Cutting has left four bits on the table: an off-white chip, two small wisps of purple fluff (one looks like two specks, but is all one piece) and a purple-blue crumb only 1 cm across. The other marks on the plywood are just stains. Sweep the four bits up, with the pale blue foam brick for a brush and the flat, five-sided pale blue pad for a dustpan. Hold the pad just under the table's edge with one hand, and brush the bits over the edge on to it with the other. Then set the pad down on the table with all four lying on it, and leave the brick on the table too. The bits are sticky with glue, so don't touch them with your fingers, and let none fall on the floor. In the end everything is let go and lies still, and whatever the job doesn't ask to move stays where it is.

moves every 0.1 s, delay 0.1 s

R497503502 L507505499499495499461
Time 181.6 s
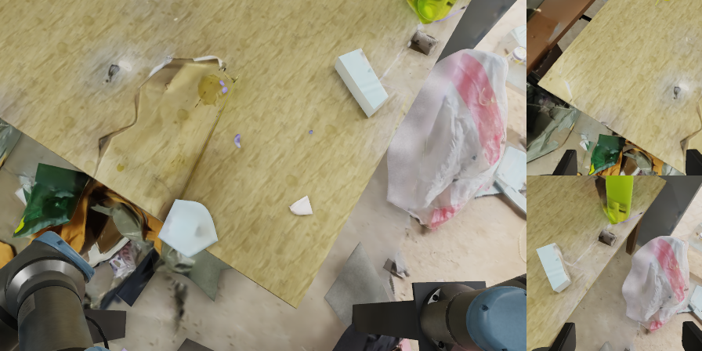C573 R627651341498588547600500505088 L374646336497586551600504499088

R494506504499499500500 L514510498498489498461
R488511509497498499500 L533523495495476496461
R484515511496496499500 L544531493492468494477
R488511508497497499500 L536525495494475495492
R484515511497497499500 L535526495494474495500
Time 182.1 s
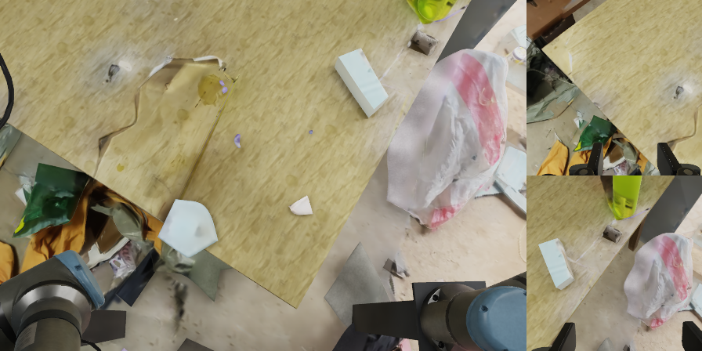C573 R622656344497590544600499508088 L386654334488590543596499529048

R489510508497498499500 L524518496496482497500
R480518514496496499500 L540528494494472495500
R489510508497498500500 L525519495496481497500
R480519514496496499500 L541530492495471495500
R477522516495496498500 L547534489494466493500
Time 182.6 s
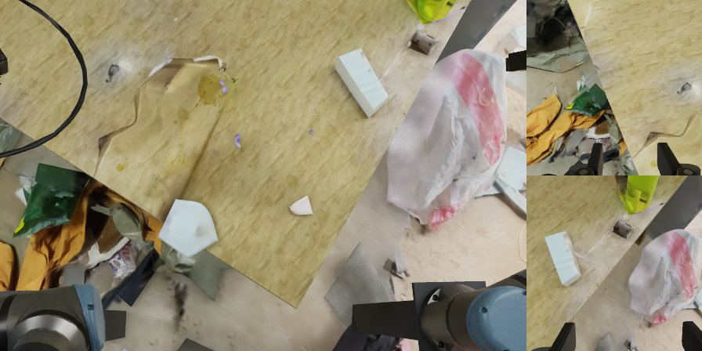C573 R616662349497592539599498513088 L400665331480593530579497561048

R467529522493493498500 L563546483495456491500
R468530522493494498500 L561545481497456491500
R468529523493493498500 L559546476501457491500
R468529522493494498500 L558547474502458491500
R468529522493493498500 L557546471506459492500
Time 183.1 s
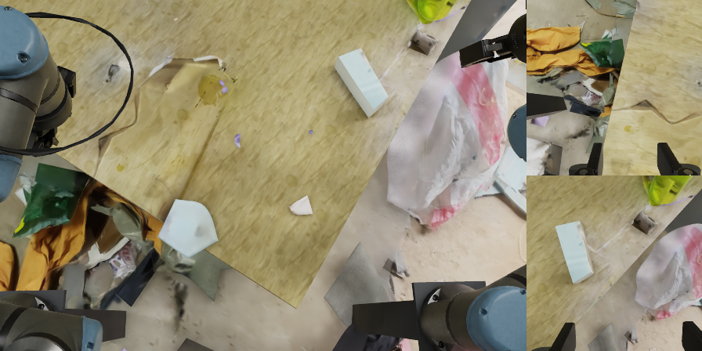C573 R603675358497596529597497522088 L426684323480597512524493597048

R468529522493494498500 L556546470507459493500
R469530522493494498500 L554546467511461494500
R469531522493494499500 L553546465512462495500
R470533521493494499500 L551545462517467498500
R471533520493494498500 L549545461519469500500
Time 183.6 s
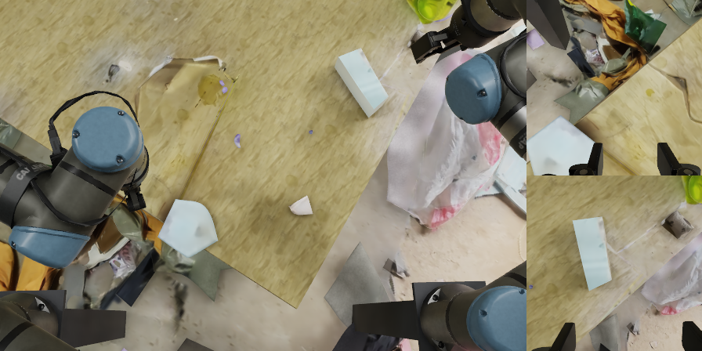C573 R589689368497598517595497532088 L451705307482597516461479590048

R473535519494494498500 L544545457525477507500
R474537518494494498500 L541545455528481512500
R477540516494495499500 L534543452534492522500
R479541514494495499500 L530540453537498528500
R482542512495495499500 L523539458537503533500
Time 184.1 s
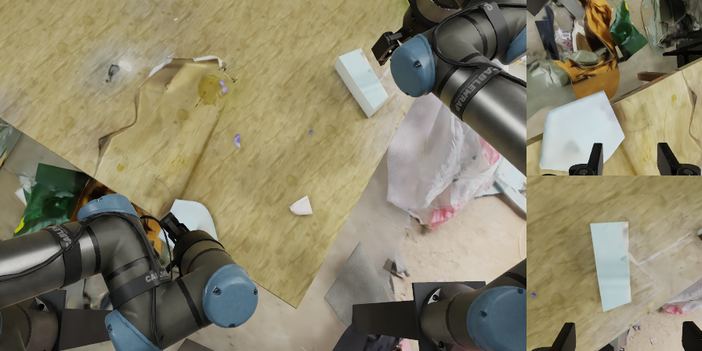C573 R577706376499600507591499540088 L469726287458577548447436556048

R484543511496496499500 L520540464536504532500
R487538509497497499500 L514545476533504531500
R490533507497497499500 L511549484532504529500
R493522504498498499500 L506541493524502522500
R495514503 L504530496517502515500
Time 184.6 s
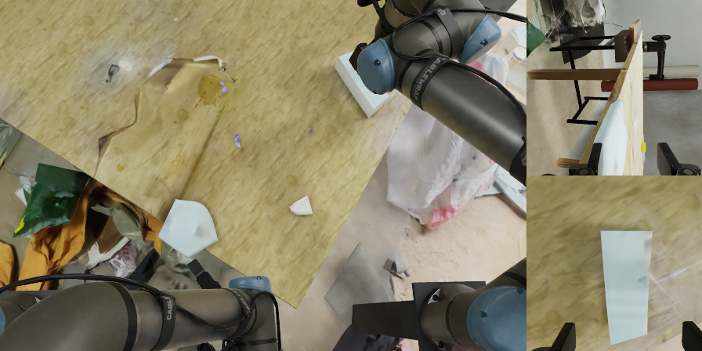C573 R571725381500600500589500546088 L476747274438509578494400507048

R497505502 L501514499508501507500
R499503501 L501507499503501503500
hold
hold
hold
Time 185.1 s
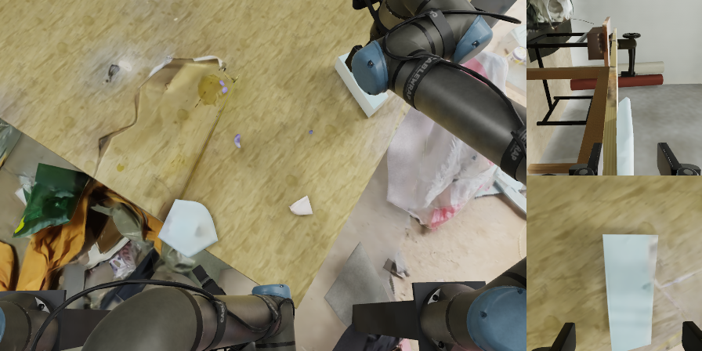C573 R570726381500600500589500546088 L477751274439500579500400500048

hold
R501509502499498500500 L498500504
R502518504499497500500 L495500508
R502531504500496500500 L491500514
R502537504 L489500516
R502539502 L488501518
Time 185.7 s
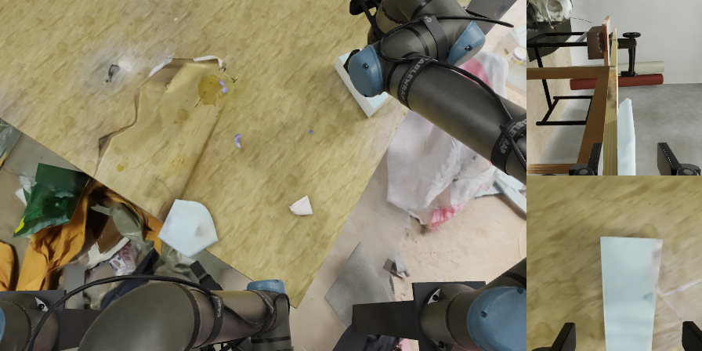C573 R571733383500600500587500549088 L474751277439500579500400500048

R501535501 L489501518
R501529499 L491501516
R500526500 L492500514
R500515500 L495500508
R500507500 L498499503
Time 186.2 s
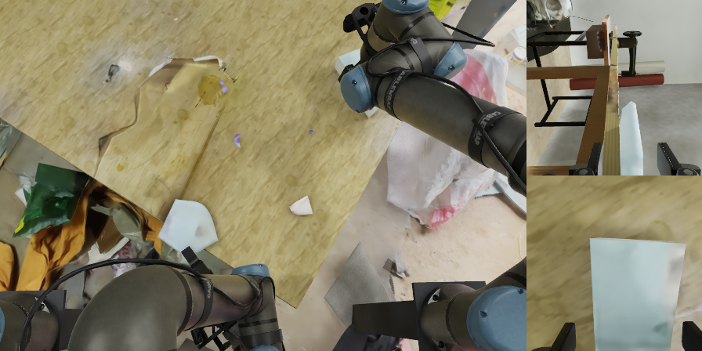C573 R571747383500600500587500549088 L470752284439500579500400500048

hold
hold
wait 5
R500499500500499500460 L500500500500499500460
R500499500500499500460 L500500501500499500460
R500499500500500500460 L500500501500500500460
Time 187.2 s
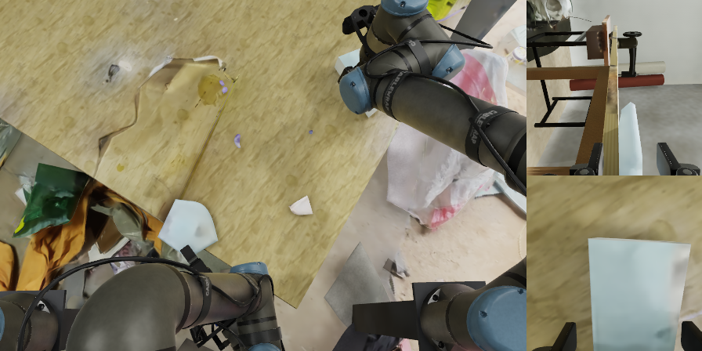C573 R571748383500600500587500550078 L470751284438500579500400500039

R500500500500500500460 L500501501500500500469
R500500500500500500460 L499501500500500500485
R500499500500500500460 L500500500500500500492
R500500500500500500460 L500500500500500500492
R500500500500500500460 L500500500500500500492
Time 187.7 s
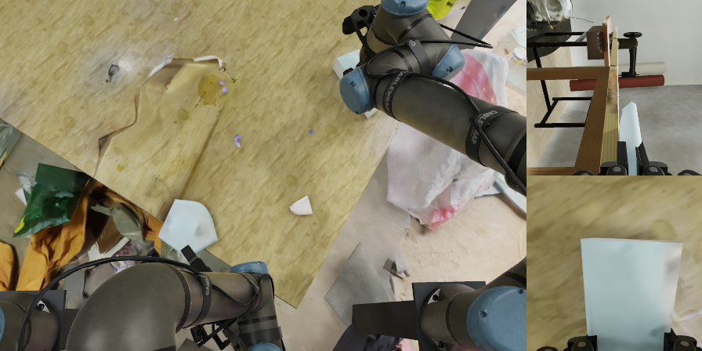C573 R571748383500600500587500550048 L470751284438500579500400500009

R498497499 L496498493
R496493498 L494496485
R490485496500498500490 L500496469500504500492
R485479494500497500490 L508498458500507499492
R476482490500488500490 L513500450500509500492
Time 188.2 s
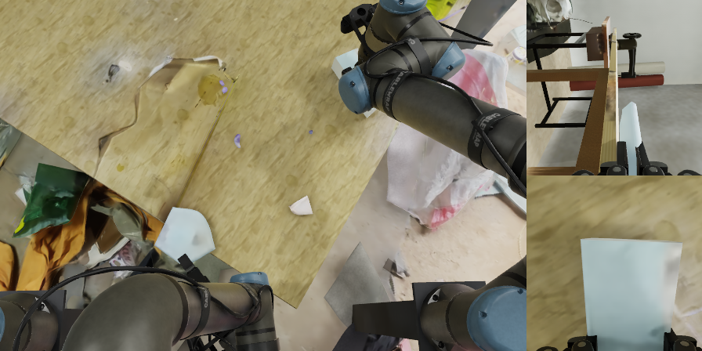C573 R569745382500600500586500551048 L469751277440500580500400500009

R470488487500480500490 L514500450500508499492
R465495486500473500490 L515501451500508500492
R465496485500473501490 L515501451500508500492
R465499485500473500490 L521508461501506500492
R464501484500473500490 L526513470501503500492
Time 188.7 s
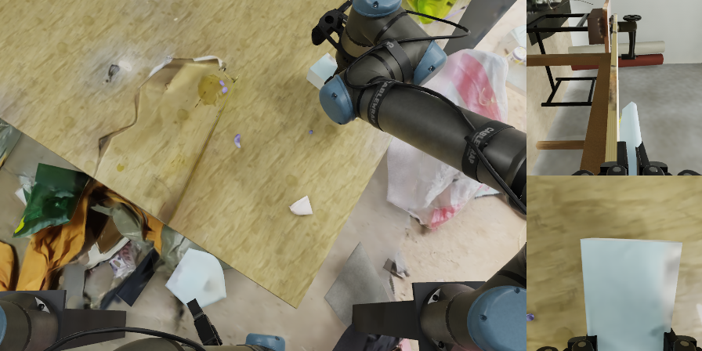C573 R555741376500600500564500577048 L476751255451500587500400500009

R462503483500474500490 L531519479
R461505483499474500490 L531519480
R465505485500477500490 L532519481
R470505487500480500490 L531519480
R481504491500487500490 L526516483
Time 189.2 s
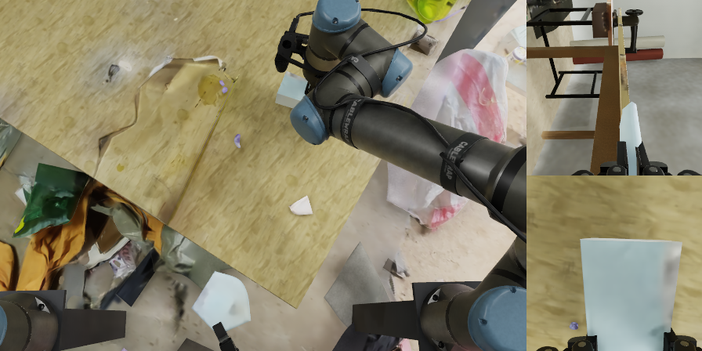C573 R538742369500600500529500596048 L489759244452500588500400500009

R487503494499492500490 L520513487
R495501498500497500490 L510506494
R497501499 L504503497
hold
hold
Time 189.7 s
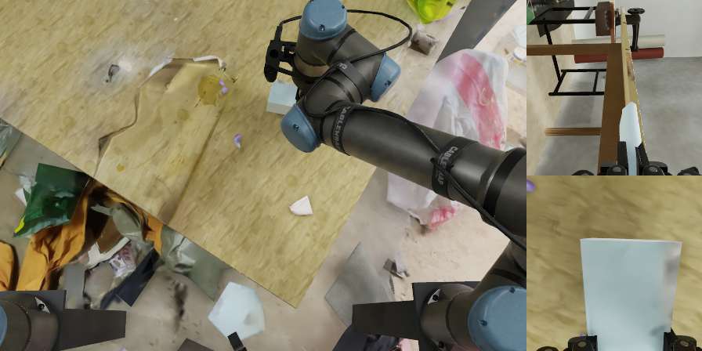C573 R533743367500600500519500598048 L496762240452500588500400500009

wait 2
R501507500 L502501502
R501513500 L504501504
R501517500500499500490 L509500510
R500517500 L512500514
R499511493500497500490 L516500518
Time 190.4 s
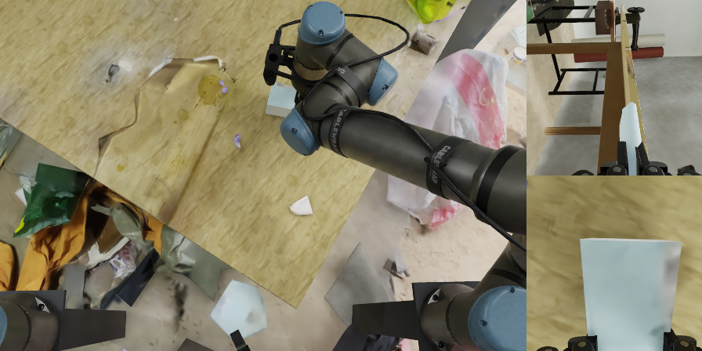C573 R533747367500600500519500598048 L498763242452500588500400500009

R497506486499496499490 L517500519
R494501471499487499490 L519500520
R491500461500479500490 L519500519
R494500453500477500490 L519501512
R498500453500482500490 L520501504
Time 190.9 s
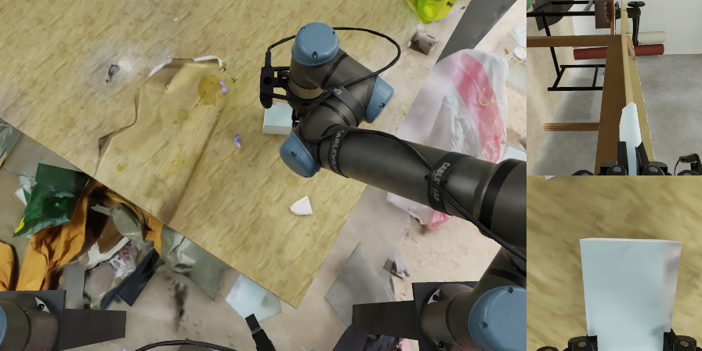C573 R531749356500600500501500600048 L506763250452500588500400500009

R504500454500490500490 L515501498
R506500454500495500490 L510500497
R509500454500504500490 L504500498
R511500454499510500490 L502500499
R512500454499518500490
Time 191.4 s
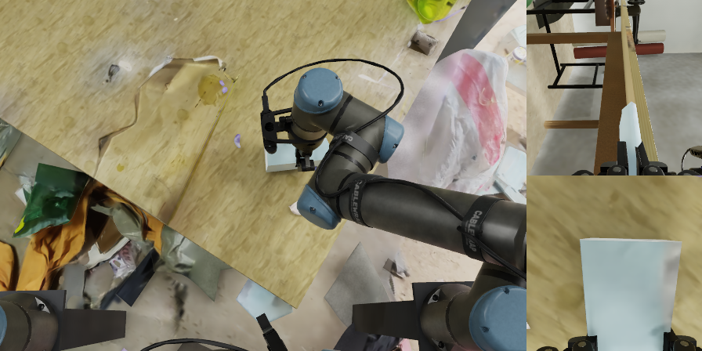C573 R532749335500600500491500600048 L511763250452500588500400500009

R511500454500523500490
R507500453500528500490
R505500454500529500490
R499500454499528500490
R496500454500526500490
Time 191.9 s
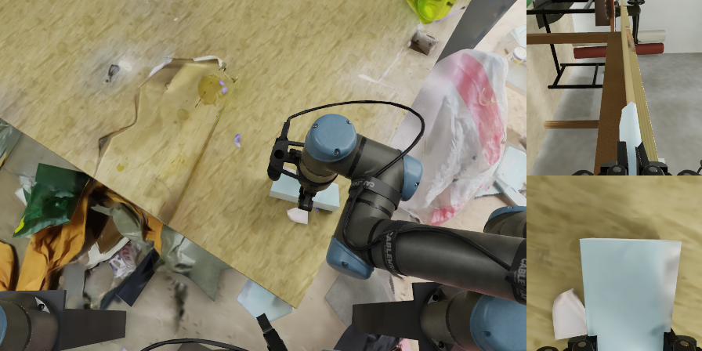C573 R536749314500600500530500595048 L511763250452500588500400500009

R489500454500522500490
R486500455500518500490
R481500457500511500490
R479500458499507500490
R481500467499502500490
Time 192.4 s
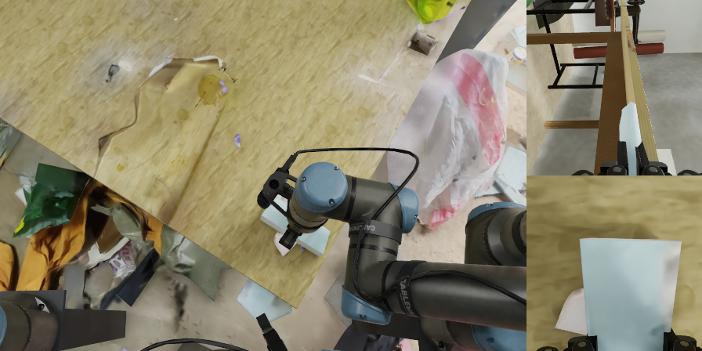C573 R529749294500600500556500583048 L511763250452500588500400500009

R485500475499500500490
R492500488
R497500495
hold
hold
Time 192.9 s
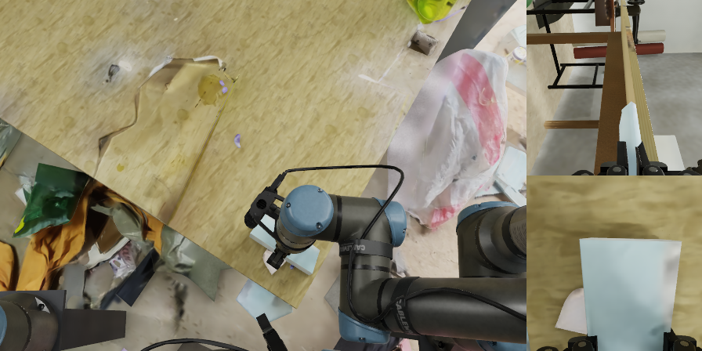C573 R525749286500600499557501582048 L511763250452500588500400500009

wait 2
R495500494500499500490 L498500501
R491500487 L496500503
R484500476 L496500502
R482501470 L499499501
R479501466
R480500466
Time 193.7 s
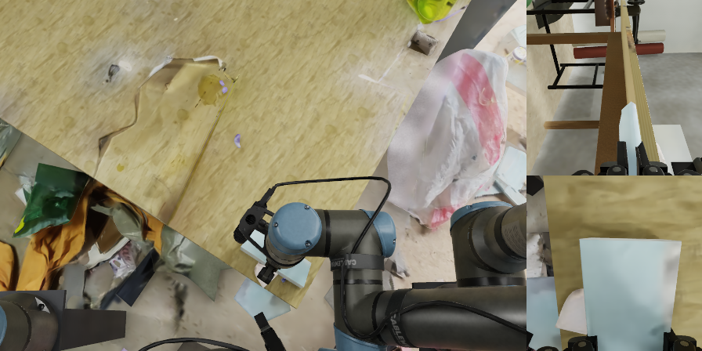C573 R519749278500600499556501583048 L510763250452500588500400500009

R483500472
R487500477
R492494493
R495486504
R491480528501494500490
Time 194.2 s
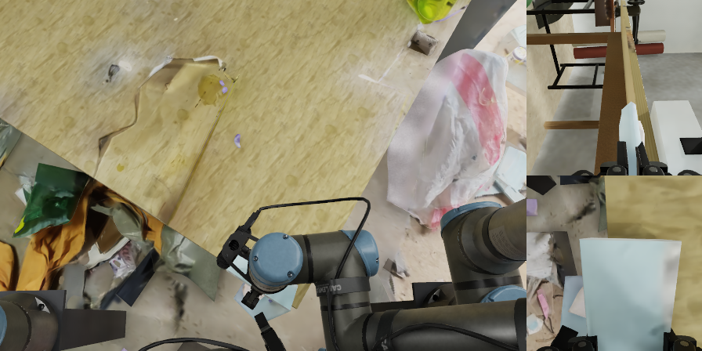C573 R513748268500600499556501583048 L510763250452500588500400500009

R485478542501489500490
R477485558500481500490
R474493563500476499490
R472499568500473500490
R472499568500473500490
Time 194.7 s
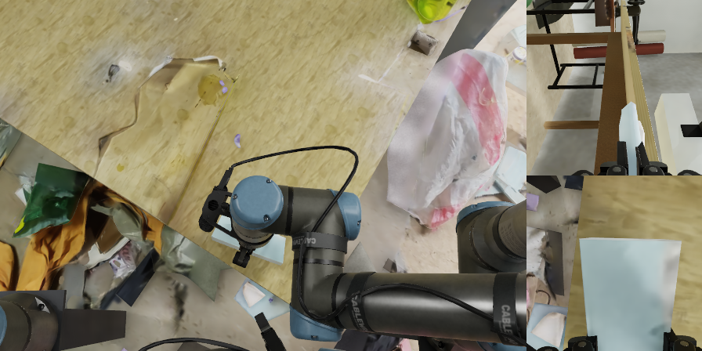C573 R504741290500600500534500594048 L510763250452500588500400500009

R472500568500474500490
R472501567500473499490
R472501568500474500490
R472501568500474500490
R472502568500475500490
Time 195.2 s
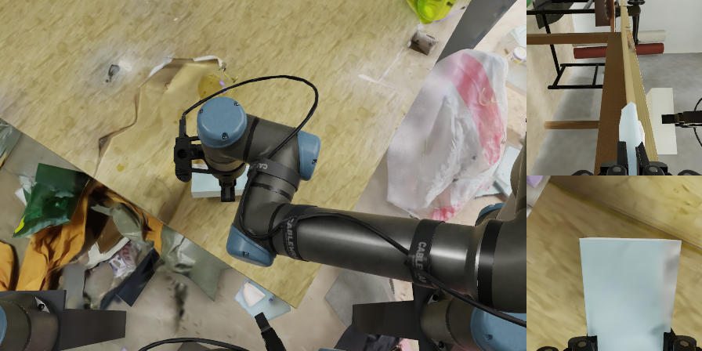C573 R491741322500600499491501600048 L510763250452500588500400500009

R473503567501474500490
R473504568500475500490
R473504568500475500490
R473504568500476499490
R474504567500475499490
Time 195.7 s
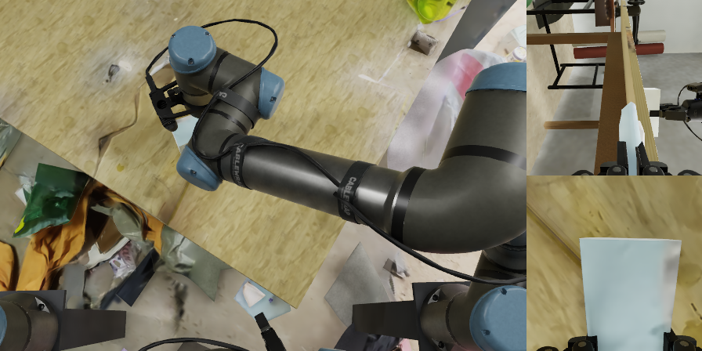C573 R479742353500600500453500588048 L510763250452500588500400500009

R475504564500476499490
R476504562500477500490
R482504545500484500490
R488503532500489500490
R496502513500495500490
